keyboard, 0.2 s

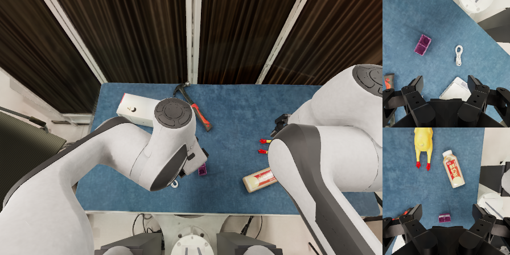R 248 548 172, -2 100 1, -1 1 -100, 85. L -33 656 181, -2 100 2, -79 0 -62, 75. Camera 856, 1 92 40, 100 -1 0

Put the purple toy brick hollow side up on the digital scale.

L> d19 f17 w1 e5
